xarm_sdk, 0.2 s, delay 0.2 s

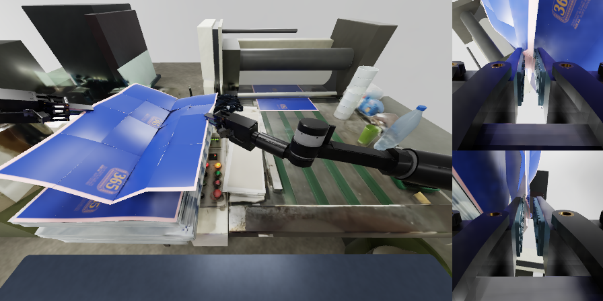R 607 66 331, 69 72 -10, 0 14 99, 9. L 607 502 366, 65 -62 -43, 1 58 -81, 9. Base. Camera 110 1 647, 71 0 -70, 0 -100 -1
right.set_servo_cartesian([607.0, 66.2, 330.6, 95.9, 5.6, 136.8])
right.set_gripper_position(88)
left.set_servo_cartesian([606.7, 502.3, 365.7, -118.2, 22.9, -145.3])
left.set_gripper_position(87)
base.move(0.0, 0.0, 0.0)

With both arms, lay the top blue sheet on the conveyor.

right.set_servo_cartesian([606.8, 66.3, 330.6, 95.9, 5.7, 136.8])
right.set_gripper_position(0)
left.set_servo_cartesian([606.7, 502.1, 365.9, -118.2, 23.0, -145.4])
left.set_gripper_position(0)
base.move(-1.6, -19.8, 0.1)
